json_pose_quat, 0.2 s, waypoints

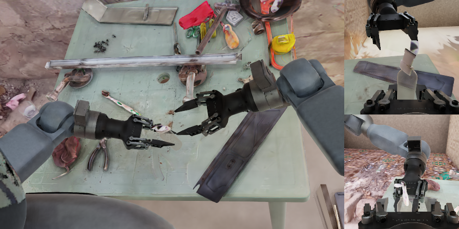R 430 -3 156, -14 96 -24, 99 15 2, 63. L 423 33 90, -5 -94 -33, -100 7 -6, 31. Camera -9 -200 850, 54 25 -81, 9 -97 -24
{"right": {"position": [0.430, -0.003, 0.156], "rotation": [0.462, -0.508, -0.603, -0.406], "gripper": 0.063}, "left": {"position": [0.423, 0.033, 0.090], "rotation": [0.405, 0.543, -0.610, 0.411], "gripper": 0.031}}

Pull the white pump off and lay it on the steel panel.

{"right": {"position": [0.424, 0.025, 0.150], "rotation": [0.466, -0.505, -0.603, -0.405], "gripper": 0.062}, "left": {"gripper": 0.000}}
